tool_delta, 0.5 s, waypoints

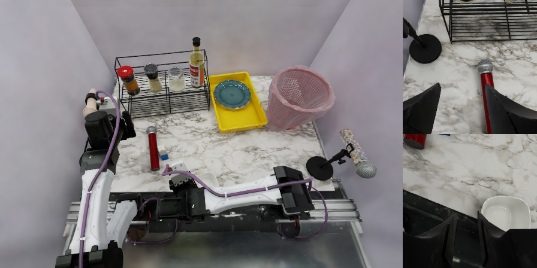R -61 741 195, -24 63 74, 91 -13 40, 30. L -302 623 394, -12 44 89, 99 0 13, 59. Camera 852, 0 87 49, 100 0 0

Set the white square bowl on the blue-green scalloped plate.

R487517494482503494501 L500500500500500500501
